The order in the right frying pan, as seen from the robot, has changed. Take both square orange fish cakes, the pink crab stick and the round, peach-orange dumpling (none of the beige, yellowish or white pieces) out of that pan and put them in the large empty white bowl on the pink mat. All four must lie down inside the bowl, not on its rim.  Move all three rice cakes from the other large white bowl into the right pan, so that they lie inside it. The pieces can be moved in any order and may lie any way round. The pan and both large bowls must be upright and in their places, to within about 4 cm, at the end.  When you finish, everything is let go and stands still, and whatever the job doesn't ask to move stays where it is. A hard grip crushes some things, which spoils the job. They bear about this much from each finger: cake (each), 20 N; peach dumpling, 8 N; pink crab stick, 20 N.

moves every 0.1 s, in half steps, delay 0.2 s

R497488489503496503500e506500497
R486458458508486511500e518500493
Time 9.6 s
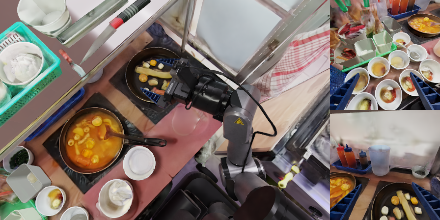C576 R488633315414526544546498589101e564659239 L402636154471559575593500536101e473627083

R478426421514476523500e535498485
R478410390516468527500e547496479
R483412378513466527500e550494479
R492426390508470523500e544492482
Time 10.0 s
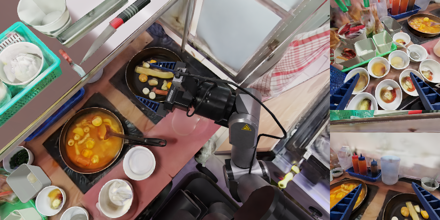C576 R484622303407512534534497594101e567659237 L402636154471559575593500536101e473627083

R497456426504480513500e530494487
R500484469501492504500e514498494
R500498494
hold
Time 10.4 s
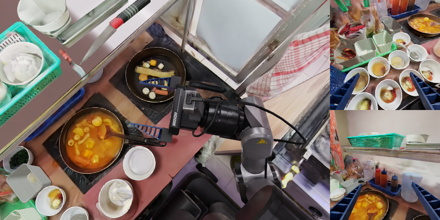C576 R483609284401497517517496598101e574658235 L402636154471559575593500536101e473627083

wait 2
R501500499e503500500
R501498499501498499500e508496509
R503492497503498494500e514490523
R504488499504496493500e521484535
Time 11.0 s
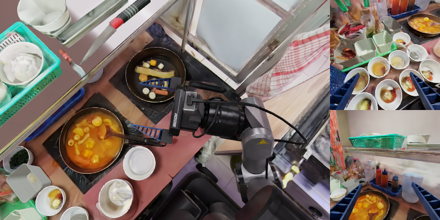C576 R483609284401497516516496599101e575657235 L402636154471559575593500536101e473627083

R506480497506494492500e527478547
R507478496506494489500e532468555
R507474493509494486500e537460562
R507470490510494484500e538450567
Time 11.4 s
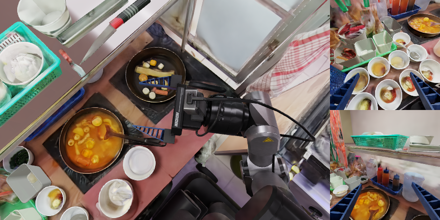C576 R484607283401503513513493599101e580653242 L402636154471559575593500536101e473627083

R507466487511494483500e539440571
R507464484510492482500e538428572
R506464480511494480500e537416574
R507462479513496479500e532406569
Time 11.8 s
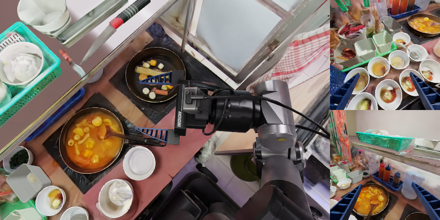C576 R485601281401513509507487599101e588642256 L402636154471559575593500536101e473627083

R506464472514496477500e528394565
R504464470516498476500e525384559
R503466466517498475500e520376551
R501468462517500475500e511370540
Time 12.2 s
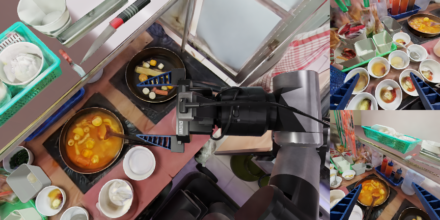C576 R486594276404528507501479598101e594623269 L402636154471559575593500536101e473627083

R503472460516502476500e506370528
R504476459517504477500e501370516
R503482460517506477500e496372504
R501488459518506476500e490374493
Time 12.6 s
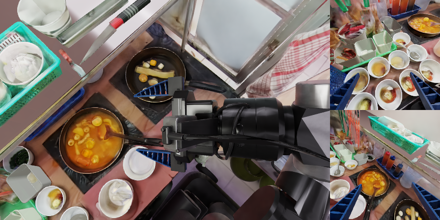C576 R487589268411544511497471596101e597598276 L402636154471559575593500536101e473627083

R503492460518506479500e486380483
R504494462518508482500e484390476
R506500466516510482500e482400470
R506506469516508482500e479410467
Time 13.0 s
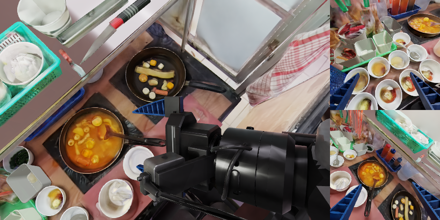C576 R488587259420556522497460591101e594571273 L402636154471559575593500536101e473627083

R504506473514508486500e479422465
R506504477514508489500e483434463
R506504480513506490500e483446466
R506504486510506493500e486458472
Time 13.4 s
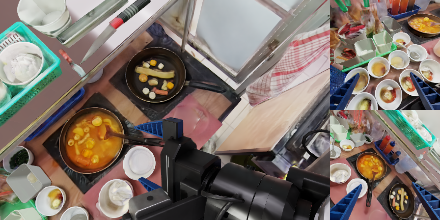C576 R489588254429562532497452588101e591555267 L402636154471559575593500536101e473627083

R504502490507504496500e490470479
R503502494506502497500e493482487
Re496492496
hold
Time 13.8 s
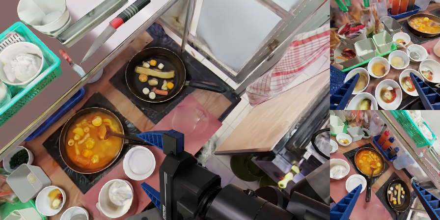C576 R489589252432563537498448585101e589549263 L402636154471559575593500536101e473627083

hold
hold
hold
R500504500497500497500e497496500
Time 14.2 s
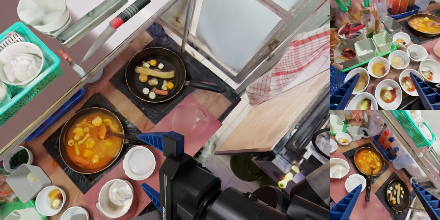C576 R489589251432563538498447585101e588548263 L402636154471559575593500536101e473627083

R497516503492500489500e490492499
R493534507484500479500e479484499
R490552513477500469500e467478501
R489566517472502463500e458476503
R487576527465504462500e446476506
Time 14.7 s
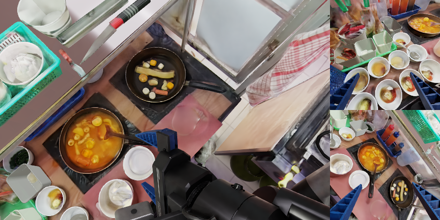C576 R489594252439573532492454588101e585546262 L402636154471559575593500536101e473627083

R484584538462506462500e439478510
R486590554460510463500e431482513
R487598569463514466500e424488517
R494606588468518470500e421496520
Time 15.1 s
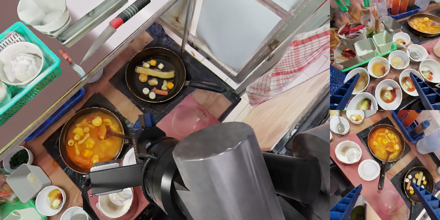C576 R485611259464593510483483597101e572541264 L402636154471559575593500536101e473627083

R504614603472518474500e419504521
R518616617480520477500e421512522
R534614627490520479500e425520524
R546608626499516482500e431526524
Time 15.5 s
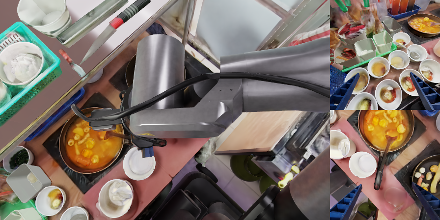C576 R484629275480598495490503599101e559541267 L402636154471559575593500536101e473627083

R556596622504512482500e439528521
R559580610509510483500e448528518
R554564593509506486500e458526514
R545544568507504490500e469520511
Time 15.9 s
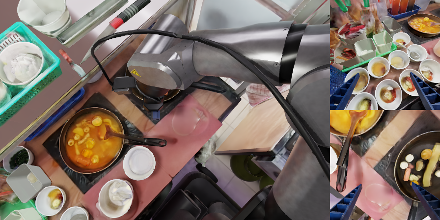C576 R494651302492600497501503600101e545546272 L402636154471559575593500536101e473627083

R528526542506502494500e483512506
R513510518e492506503
R503502506
hold
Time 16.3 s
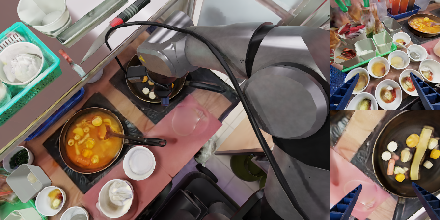C576 R500657311497600500502500600101e540549273 L402636154471559575593500536101e473627083

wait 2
R496512504500504500494
R490524507500508500494
R489534508500510500488
R489536508500512500488
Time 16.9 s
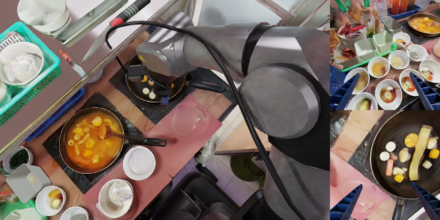C576 R500658312497600501504499600098e539550274 L402636154471559575593500536101e473627083

R490536507500512500488
R490534507500510500488
R489540508499510501488e493532518
R489546508499510501488e493538521
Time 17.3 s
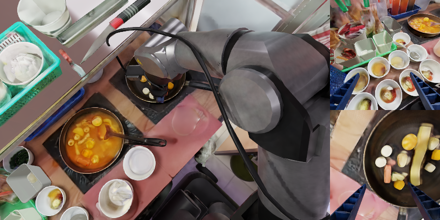C576 R497665314497600501512499599082e535554276 L402636154471559575593500536101e473627083

R493550504499506501488
R497550500500502500488
R500542497500500500488
R500534497499500499488
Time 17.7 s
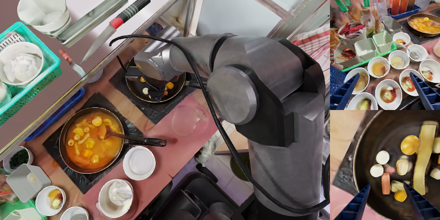C576 R495674316496600501517499599065e532561279 L402636154471559575593500536101e473627083

R500520497499500499488
R500508497499500499488e508510509
R500502497500500500488e513504507
R499500499499502501488
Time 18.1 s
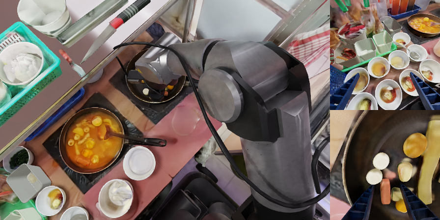C576 R496679315497600501516499599046e531564280 L402636154471559575593500536101e473627083

R500500497499500501488
R500500500500500500488
R501500501500500500488
R500500500500500500488
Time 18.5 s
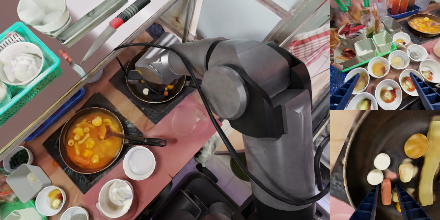C576 R495679315496600501517500599032e532565281 L402636154471559575593500536101e473627083

R500500500500500500488
R500500500500500500492
hold
hold
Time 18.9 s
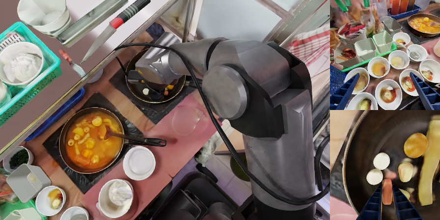C576 R495679315496600501517499599017e532565281 L402636154471559575593500536101e473627083

hold
R500500500500500500507
R501480499
R501460499
R496448490501494501500
R493448479501486501500
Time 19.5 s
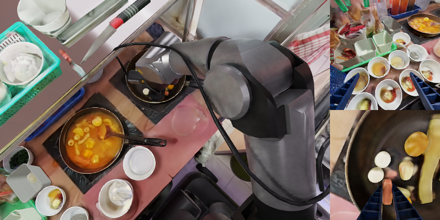C576 R496677315497600501517500599016e533563281 L402636154471559575593500536101e473627083

R486438446499470501500
R479426422499456501500
R470424400499444504500
R465430388500438506500e533448468
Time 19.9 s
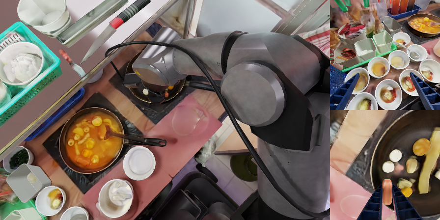C576 R494665305497600499497501600016e537554276 L402636154471559575593500536101e473627083

R463448375499432504500
R459462368497428506500
R463482367499426507500
R462494366499426507500
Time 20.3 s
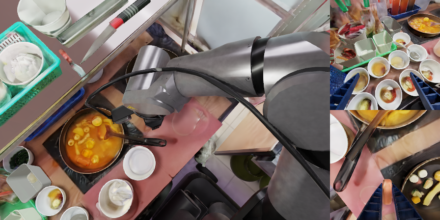C576 R488654281495600495452502588016e540545270 L402636154471559575593500536101e473627083

R468502371500430506500
R469506381500436506500
R479504414500452506500
R486504441500468503500e480508500
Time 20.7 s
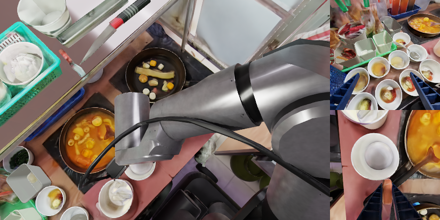C576 R481654258493599492419499559016e537543266 L402636154471559575593500536101e473627083

R494504472500484500500e492510506
R499502487
hold
hold
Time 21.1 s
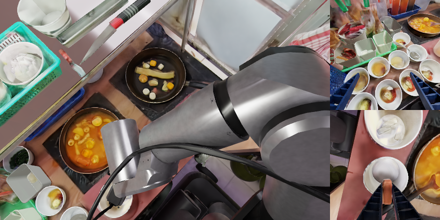C576 R479655248493599491409498542016e533543265 L402636154471559575593500536101e473627083

hold
R499520501
R497538503501496499500
R501564507503492494500
R500582508503490492500
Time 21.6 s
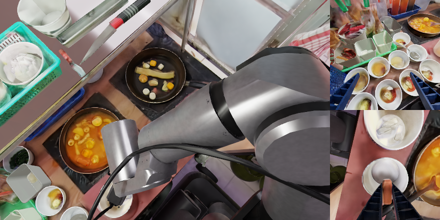C576 R478658248493599491409497541016e530545266 L402636154471559575593500536101e473627083

R503580506501494493500e452552520
R504570501e467550524
R504548496
R503534497
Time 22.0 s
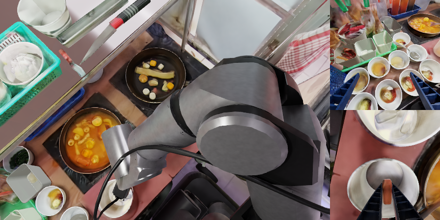C576 R478673250497600493407500536016e521552267 L402636154471559575593500536101e473627083

R501516501500500500514
R501508501500500500508e507520521
Re510518521
R501502496
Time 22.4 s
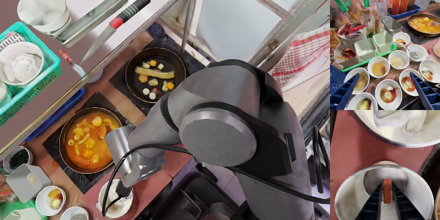C576 R478677250497600493407500536026e519556269 L402636154471559575593500536101e473627083

hold
hold
hold
hold
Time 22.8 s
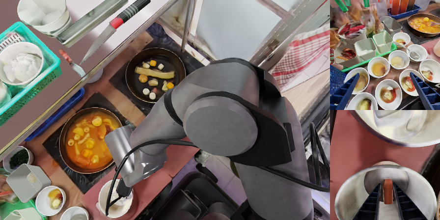C576 R478677249497600492407500536025e521557271 L402636154471559575593500536101e473627083

R499482501
R500466503
R499440504
R500424506e549480513
R496412507e555478513
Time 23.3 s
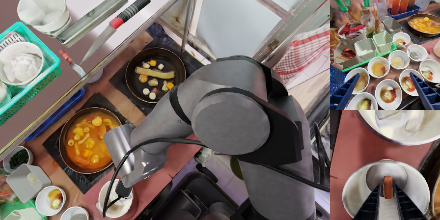C576 R479671250498600492407501536025e525555271 L402636154471559575593500536101e473627083

R496408504
R494428506
R493448504
R497476503
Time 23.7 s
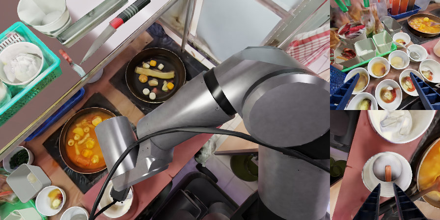C576 R479655251498600492407501536025e533551273 L402636154471559575593500536101e473627083

R496490501
hold
hold
R497500500e499500499
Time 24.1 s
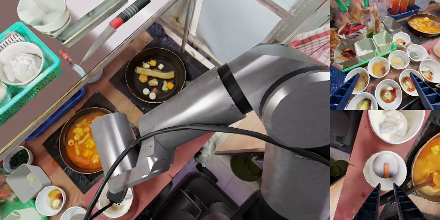C576 R479652251497600492407500536025e535549272 L402636154471559575593500536101e473627083

R497500497500506500500e497502500
R493502493500510500500e493504501
R493506487500514500500e489508503
R492510483499518499500e484512504
R490512479497522497500e483514506
R486512477497526500500e480516506
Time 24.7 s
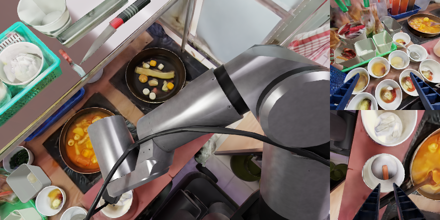C576 R478652250496600493410500545025e534550273 L402636154471559575593500536101e473627083

R484512473496528501500e482518507
R483512466494530500500e479522507
R482512465494532500500e476524507
R479512462493534501500e477524506
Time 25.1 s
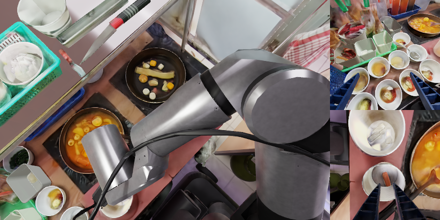C576 R475654245494599491422501562025e531553274 L402636154471559575593500536101e473627083

R479510459492534500500e477526506
R479508456489536500500e477528506
R479508456489538500500e479528507
R477506455489538500500e480530506
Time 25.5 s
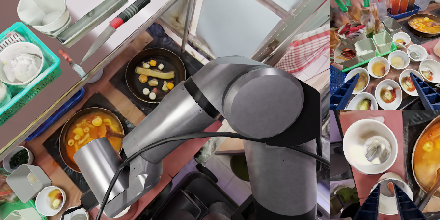C576 R470655236491599488443505582025e526559275 L402636154471559575593500536101e473627083

R477504455487536501500e480530506
R479502456486534500500e483528506
R480502458486534500500e484528504
R480500460486532500500e484528504
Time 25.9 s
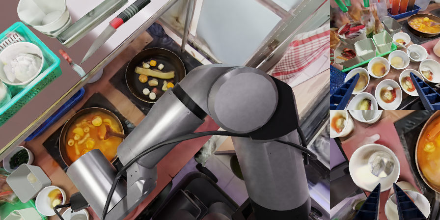C576 R465656229486598483465511593025e523563276 L402636154471559575593500536101e473627083

R485498462486528500500e487526504
R485498465487526499500e489522503
R487498470490522499500e487520501
R489498477492518500500e492516503
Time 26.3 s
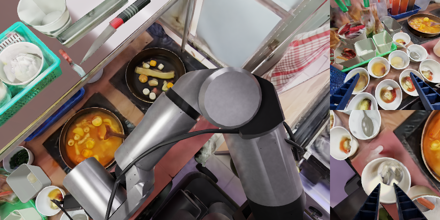C576 R461655221481596477490521597025e520568277 L402636154471559575593500536101e473627083

R492500483493512499500e496512501
R497502489496506499500e496508501
R500502494e499504501
hold
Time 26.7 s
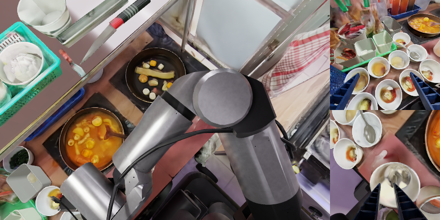C576 R459654217479595475500525597025e519571277 L402636154471559575593500536101e473627083

hold
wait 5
R499518499
R499538499
R501566499501500501500
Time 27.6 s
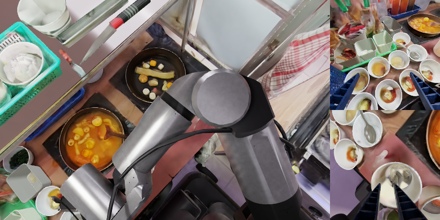C576 R459655217479594475500525597025e518572277 L402636154471559575593500536101e473627083

R501584499
R506578497
R503564500
R499544501
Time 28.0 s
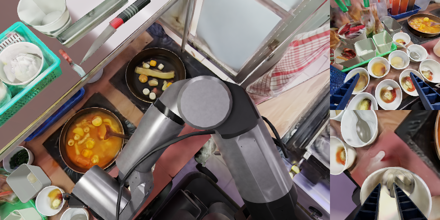C576 R458670217478594476499525597025e515577277 L402636154471559575593500536101e473627083

R501534501
R500518500501502499495
R501508501501502499495
R500500503500500500490
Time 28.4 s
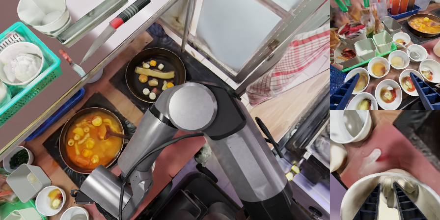C576 R458676216478595476499525597024e513582276 L402636154471559575593500536101e473627083

R500500503500500500490
R500500503500500500491
R499500501500500500494
hold
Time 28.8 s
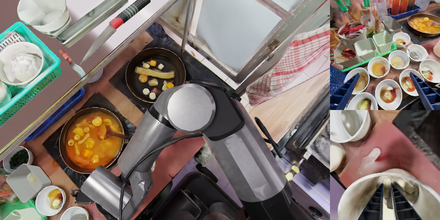C576 R458676216478595476500525597012e513582276 L402636154471559575593500536101e473627083

hold
hold
hold
R504480504
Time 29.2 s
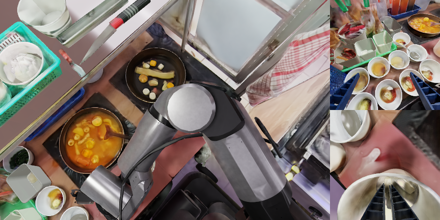C576 R458676216478595476500525597008e514581276 L402636154471559575593500536101e473627083

R508462509
R510432521
R515414533503500500500
R517400559507500501500
R521394578508498500500
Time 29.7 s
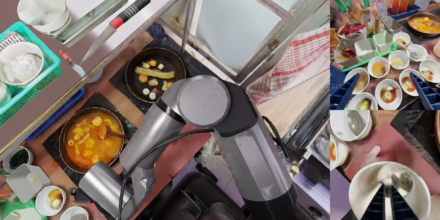C576 R461668219480595476500525597008e518577278 L402636154471559575593500536101e473627083

R524412603514500497500
R521434620517500497500
R521460629518500496500
R520476636518500496500
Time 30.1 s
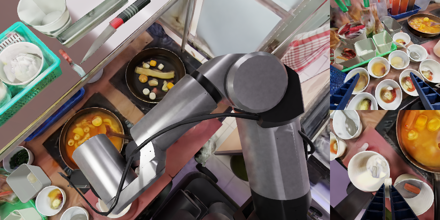C576 R467650237483597483499517599008e531568282 L402636154471559575593500536101e473627083

R521490629518500493500
R520496622517500492500
R514500588511500494500
R510500561508502497500e511488497
